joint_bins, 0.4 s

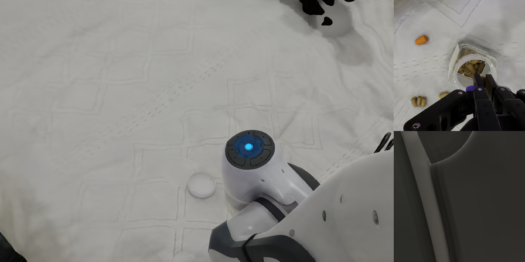R joints 9 23 -17 -131 -6 153 5, 529 -99 144, 1 -16 -99, 12 98 -16, 9. Camera 268 243 1011, 49 -37 -79, -61 -80 0

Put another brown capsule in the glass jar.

128 131 128 130 129 128 128 0
